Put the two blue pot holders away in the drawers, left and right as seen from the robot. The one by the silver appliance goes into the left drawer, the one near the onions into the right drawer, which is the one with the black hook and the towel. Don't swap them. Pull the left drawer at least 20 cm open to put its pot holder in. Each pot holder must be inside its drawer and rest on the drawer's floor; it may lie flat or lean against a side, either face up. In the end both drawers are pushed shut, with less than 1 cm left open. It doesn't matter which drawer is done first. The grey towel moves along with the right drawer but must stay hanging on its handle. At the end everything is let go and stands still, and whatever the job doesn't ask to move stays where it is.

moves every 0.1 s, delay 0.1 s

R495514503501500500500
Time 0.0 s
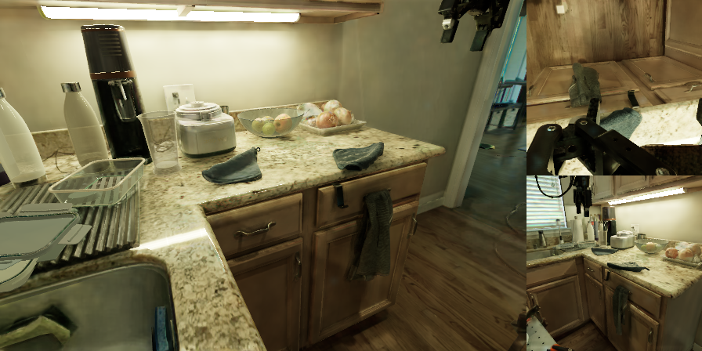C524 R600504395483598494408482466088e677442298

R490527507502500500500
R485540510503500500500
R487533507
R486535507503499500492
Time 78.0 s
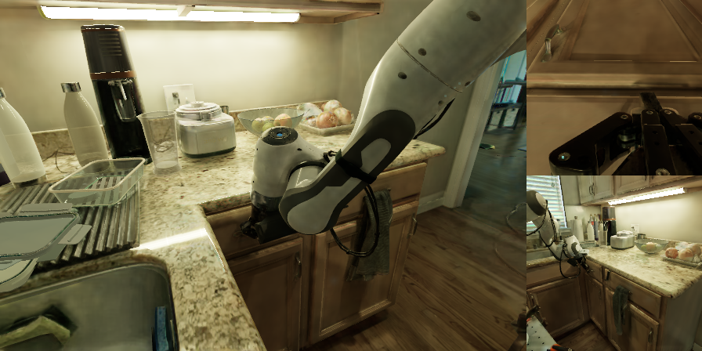C524 R495618397487593533409501459000e589492330

R498496503
R498496503
R498496503
R498496503
R498496503
R498496503
R498496503
R498496503
R506480487
R514463471
R524443463501501501524
R535429457500501501524
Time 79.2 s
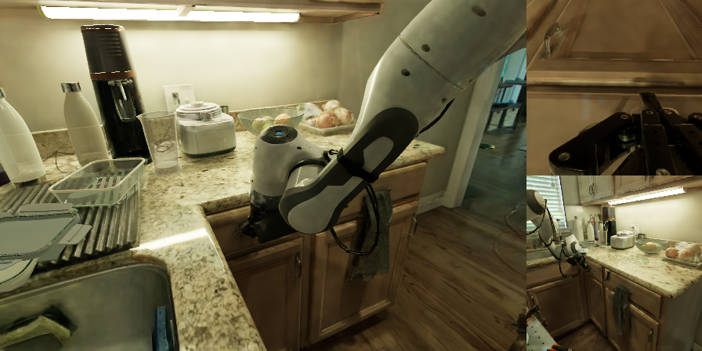C524 R494614396486593534409502459001e590490328

R537444463498502500540
R548448463496502499540
R555449463496502498535
R560444462496502497540
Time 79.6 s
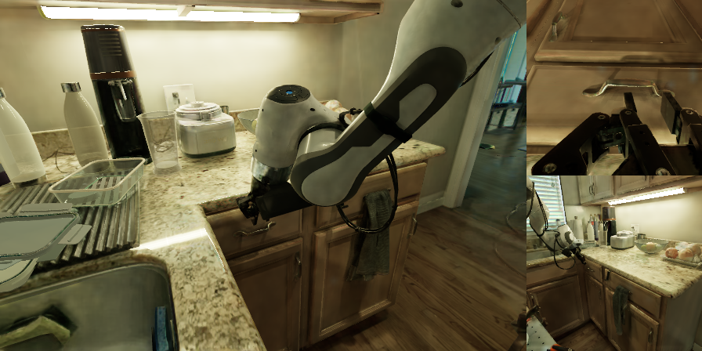C524 R497592390483591537409500458039e598473321

R552459464495502497540
R553456460494502497540
R545475466494502498530
R538490471495502498522
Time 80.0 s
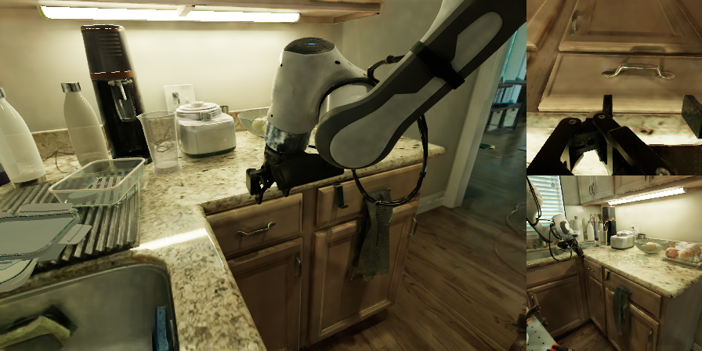C524 R504577387483591538409501458071e606462319

R532503474495502498512
R527510478496502498500
R523511479496502498500
R521510480496502498500
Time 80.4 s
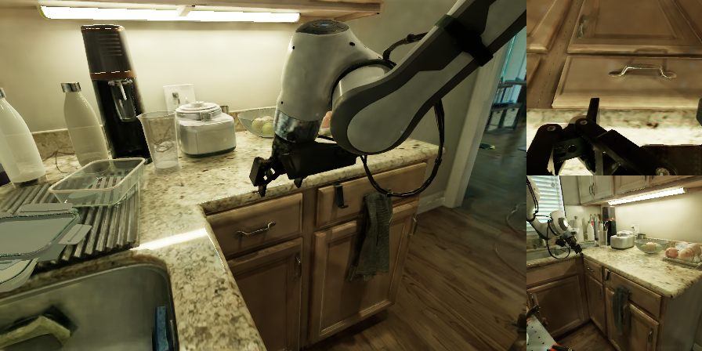C524 R508574385484592537409500459088e611458318

R519508482497501498500
R517507488497501498500
R513506494
R509504499
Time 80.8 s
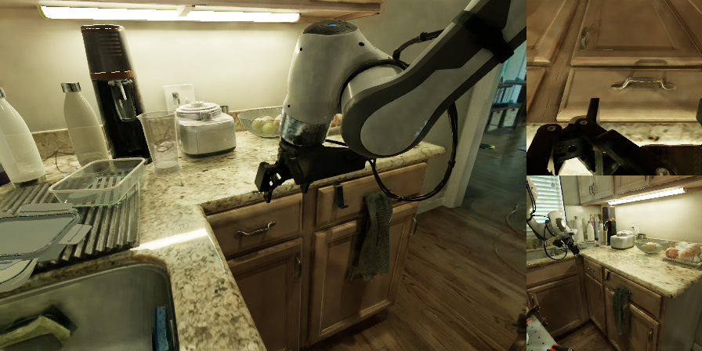C524 R512576380485593534409500459088e613456317

R504503501
R500501502
R498501501
R497501501
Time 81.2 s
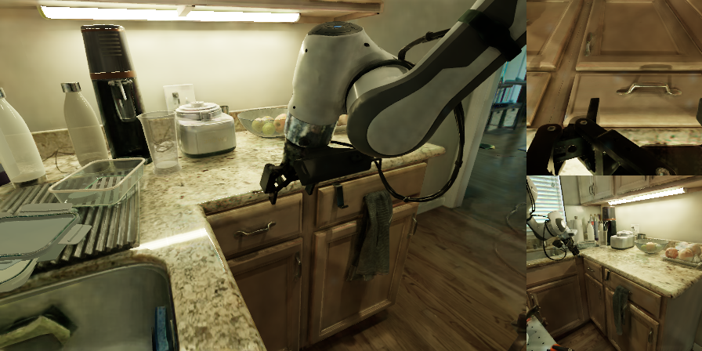C524 R513576380486593534408501460088e614456317

R497501501
R497501501
R497501501
R497501501
R497501501
R497501501
R497501501
R498501501
R498501501
R498502501
R499502502
R499502501
